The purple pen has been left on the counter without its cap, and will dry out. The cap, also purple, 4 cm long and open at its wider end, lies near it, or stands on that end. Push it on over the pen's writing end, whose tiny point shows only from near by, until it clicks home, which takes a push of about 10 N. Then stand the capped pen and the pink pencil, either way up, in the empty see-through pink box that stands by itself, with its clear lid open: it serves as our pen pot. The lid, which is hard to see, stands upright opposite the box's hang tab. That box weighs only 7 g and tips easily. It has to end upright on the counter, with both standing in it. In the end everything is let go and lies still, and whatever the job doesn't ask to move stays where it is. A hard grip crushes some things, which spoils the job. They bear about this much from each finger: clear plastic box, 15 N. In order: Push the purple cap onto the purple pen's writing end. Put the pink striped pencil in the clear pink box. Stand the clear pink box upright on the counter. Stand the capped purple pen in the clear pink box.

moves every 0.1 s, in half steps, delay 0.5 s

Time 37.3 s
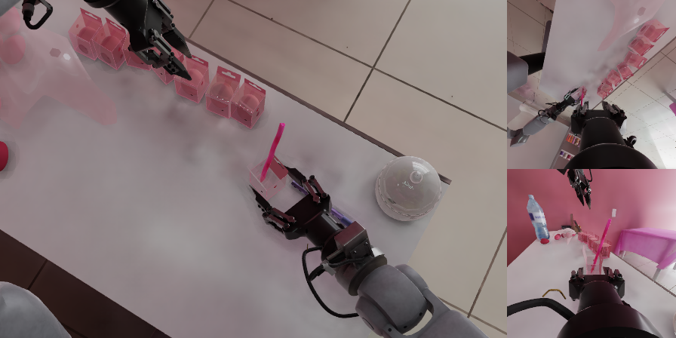C572 R504773338442537572578499563060e604720216 L475727365548586484496521598040e404626304

R547470450495496494495
R550472446491490489495
R566478460480484468495e508450463
R575490473470478449495e509446505
R566488499473484443495
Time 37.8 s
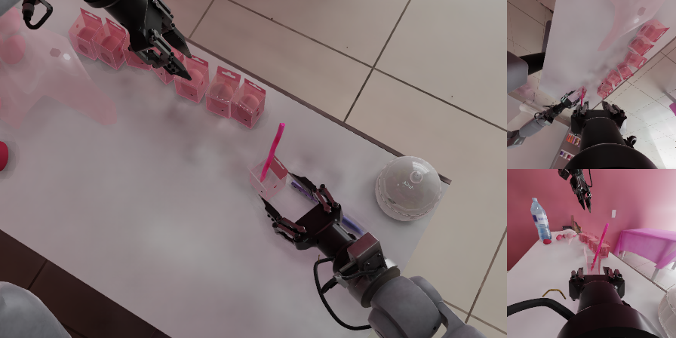C572 R510769331442537572578499563060e606715210 L475727365548586484496521598040e404626304

R555500510477492442495
R529508507480496452495
R523512509483500460495e478322607
R529518507486502463495
R527520507486504467495
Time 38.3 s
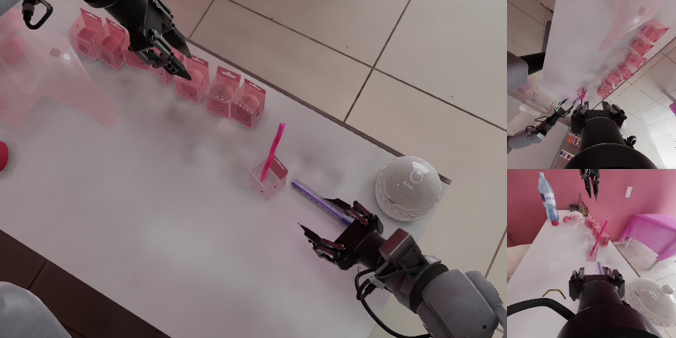C572 R526767321451568554567490574052e608699206 L475727365548586484496521598040e404626304

R516520502492504481495e456408559
R510514503497500490495e471444531
R510510497498500496495
R504504500500500498495
R502502500500502500495
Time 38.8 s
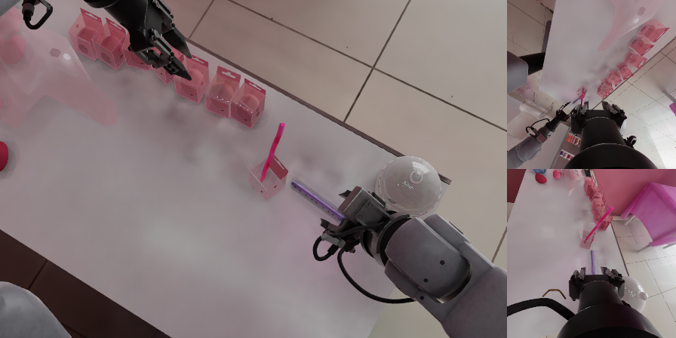C572 R531770323477588541561480576045e604673227 L475727365548586484496521598040e404626304

R500502498500500500495
R500502498498500500495
R500502498498500500495
R502502500500500500495
hold
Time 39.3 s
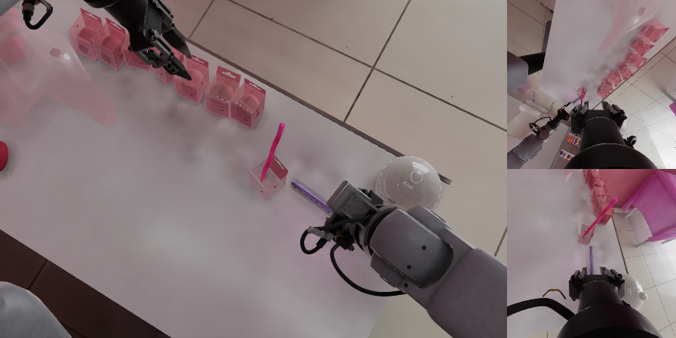C572 R533771323482590540561478576036e599663233 L475727365548586484496521598040e404626304

hold
hold
hold
R502510502500500500492
R502522502500500500492
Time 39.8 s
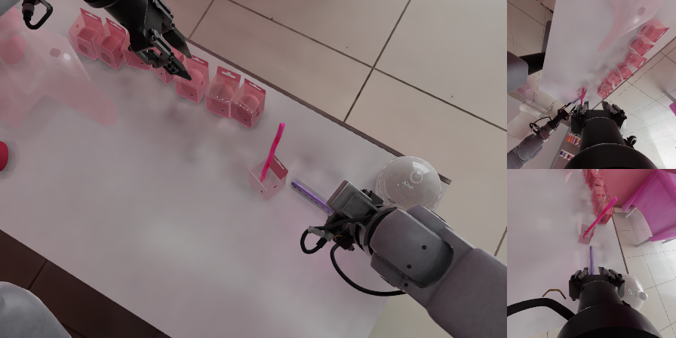C572 R533772323481590540560478577030e599663233 L475727365548586484496521598040e404626304

R504528502500500500494e486484520
R502528502e479472525
R506518503
R504512502
R500508502e480472516
R500508500e472460521
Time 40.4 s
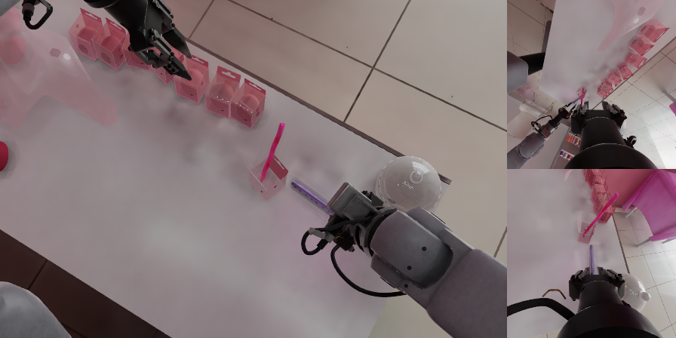C572 R532775323480590540560479577022e598663235 L475727365548586484496521598040e404626304

R506502503500500498479
R506504501500500500479
R502502502500500500487e479474512
R500500500500500500493e474466515
R502500500498500498493
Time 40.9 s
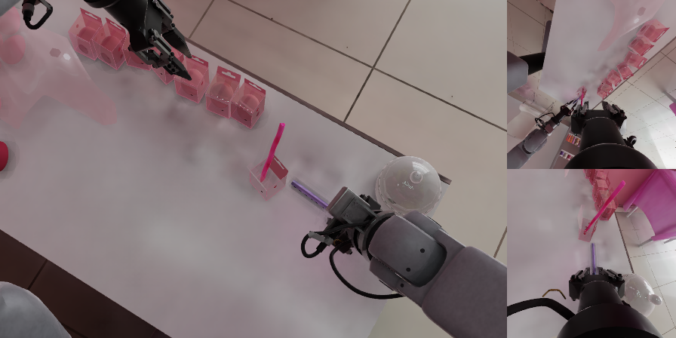C572 R532778323480590540560479577022e594658239 L475727365548586484496521598040e404626304

R504500500498500498493
R506478495
R511456491e481450474
R513410494508488497493e481430440
R511380495513474492493
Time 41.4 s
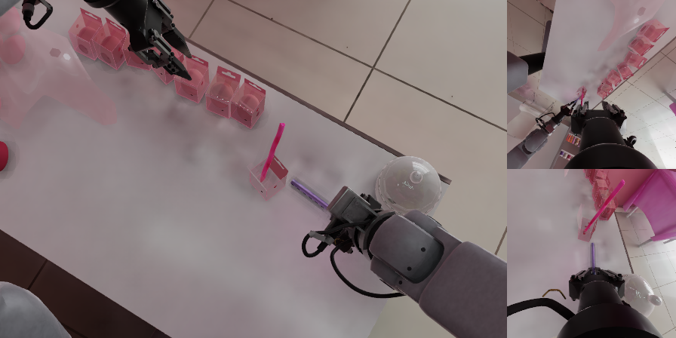C572 R533779323481590540560479577008e590650239 L475727365548586484496521598040e404626304

R502378504527454487493
R491396511534436482493
R483420508538430478493
R481428514541430473493e510500449
R475442513543432471493e516510460
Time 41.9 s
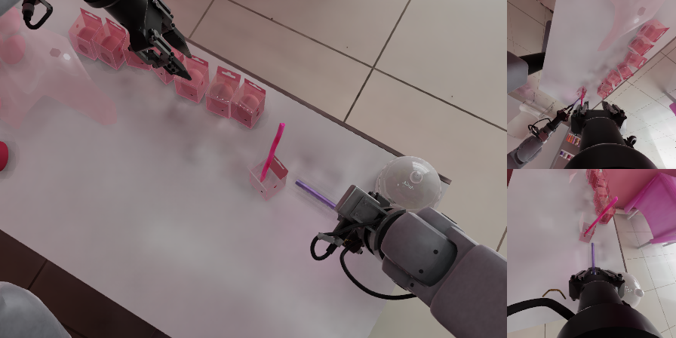C572 R535764322479589541552475581008e589644232 L475727365548586484496521598040e404626304

R470446518545434471493
R467456514545436467493
R472462515547438467493
R469470514547444467493e515520490
R473476513546448465493e520524496
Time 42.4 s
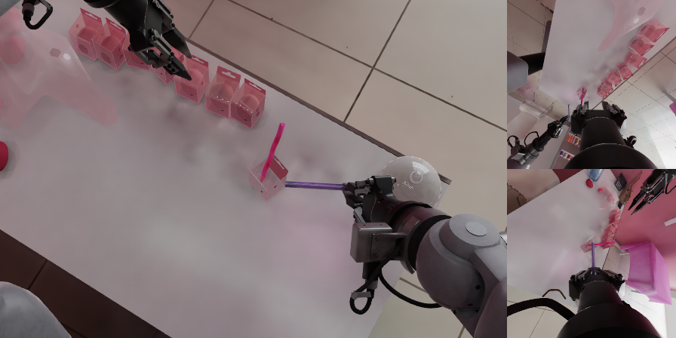C572 R532742327468577556489439578008e589639216 L475727365548586484496521598040e404626304

R467480512546452465493
R469484512544454465493
R471492509546458463493
R475498513548460460493e506514521
R471506509548462460493e507516527
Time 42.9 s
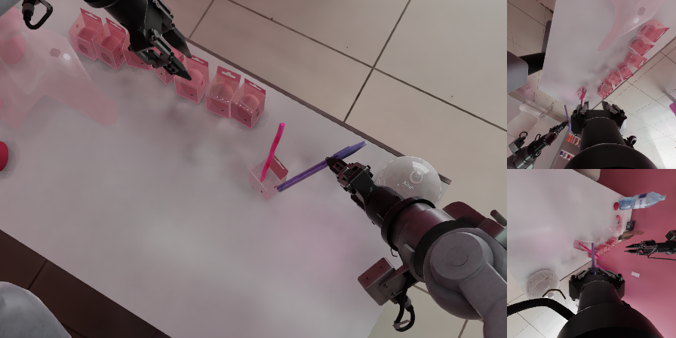C572 R525731333457561567436427525008e592642212 L475727365548586484496521598040e404626304

R473506513550466460493
R477518507540474465493
R482526502531480470493
R492530499514490482493
R498528498499498494493e502508516
